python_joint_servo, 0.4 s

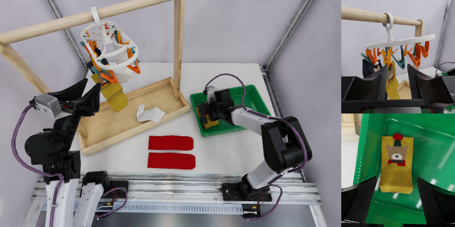R joints 19 96 51 -7 -4 -6, 363 -173 46, 57 27 -78, 44 -90 1, 86. L joints 6 27 40 18 24 -14, 224 255 453, 81 -32 49, -37 -93 0, 39. Camera -121 8 864, 51 2 -86, 2 -100 -1
right.servo_j([0.325, 1.668, 0.883, -0.125, -0.070, -0.111])
right.gripper.move(0.086)
left.servo_j([0.097, 0.477, 0.704, 0.322, 0.425, -0.238])
left.gripper.move(0.039)

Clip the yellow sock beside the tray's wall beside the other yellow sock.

right.servo_j([0.324, 1.715, 0.861, -0.049, -0.057, -0.097])
right.gripper.move(0.087)
